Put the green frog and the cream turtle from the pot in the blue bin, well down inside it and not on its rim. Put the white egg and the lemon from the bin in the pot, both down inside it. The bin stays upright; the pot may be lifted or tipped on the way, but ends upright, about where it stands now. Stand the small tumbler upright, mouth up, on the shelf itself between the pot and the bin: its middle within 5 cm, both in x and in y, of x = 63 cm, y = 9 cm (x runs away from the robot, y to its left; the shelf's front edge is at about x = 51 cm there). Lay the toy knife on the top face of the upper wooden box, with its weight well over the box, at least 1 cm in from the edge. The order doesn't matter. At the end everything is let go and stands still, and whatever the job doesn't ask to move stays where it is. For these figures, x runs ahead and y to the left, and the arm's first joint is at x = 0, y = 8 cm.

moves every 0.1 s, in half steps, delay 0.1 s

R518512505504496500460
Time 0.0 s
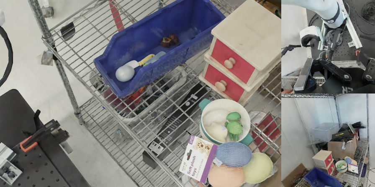C564 R427628297490591459451532581088e363543232

R538524510507492500460
R578550521515482502462
R610570526520474502472
R642590533526466503482
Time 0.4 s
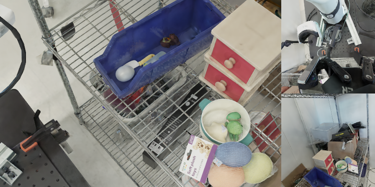C564 R432632300493593463447528580062e365542233

R661602537528462504491
R671608543528460504500
R675610545528460504500
R677608548526460503500
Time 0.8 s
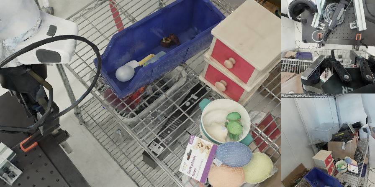C564 R455646306498597478433516573048e377538241

R681604550525460505500
R688596554521462503500
R693590557519464504500
R695586561514466503500
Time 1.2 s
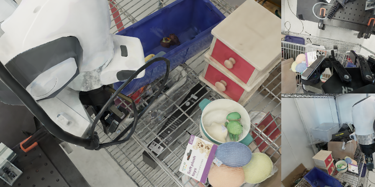C564 R479661312501600491421506561048e397537253

R697584567514468503500
R699580570511470504500
R701576571510472503500
R701570571508474502500
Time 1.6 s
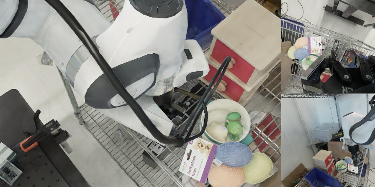C564 R505673319501600497412502548048e420543266

R701566571506476501500
R682558565503480502500
R661550557502482504500
R621536546501486505500
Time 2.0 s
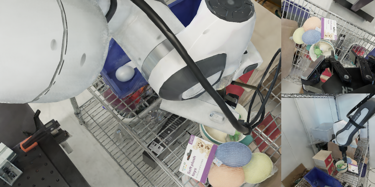C564 R531682327502600499408502538048e440557275

R590522535501488505500
R557510526502492504500
R534500517502494504500
R516494512
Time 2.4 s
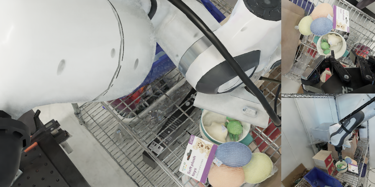C564 R544687332501600499406502534048e449568279

R508492507
R506490506
R505492503
R503494502
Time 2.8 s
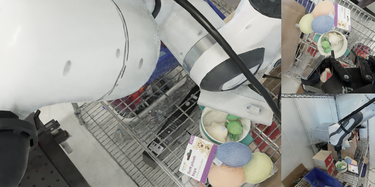C564 R545687332501600499406501533048e450569279

R503498502
hold
hold
hold
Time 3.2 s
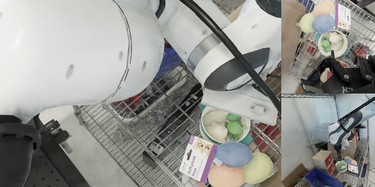C564 R545686332500600500405500532048e451569279

hold
hold
hold
hold
R508512498500492493484
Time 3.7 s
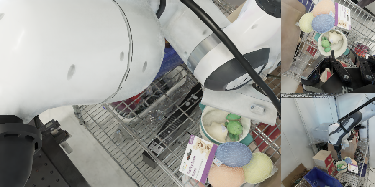C564 R545686333500600500405500532048e451570279

R515528497500484488484
R532552496501470478487
R543574493499458469500
R549590487498450464500
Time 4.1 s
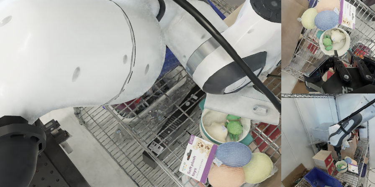C564 R548689334504600501403504524032e452571279

R549596487499446462500
R545592489498452467500
R541588489500460472500
R532572493500472479500
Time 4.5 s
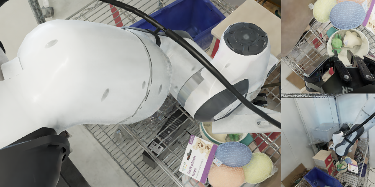C564 R555704332519598504402519501033e456577280

R525560496499482486500
R518534501499488490500
R516514504499492490500
R513500505500494491500
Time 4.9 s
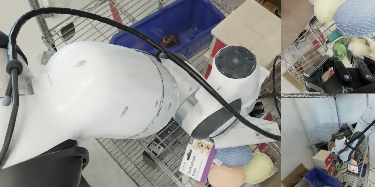C564 R557713331523597506403524493033e459583280

R511496504500496493500
R508506502500496493500
R508516502500496493500
R506524501499496495500
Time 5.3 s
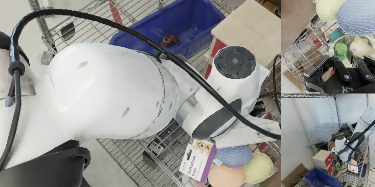C564 R558713332524597507403525492033e460584280

R504530500
R506530501
R506528501
R506520501
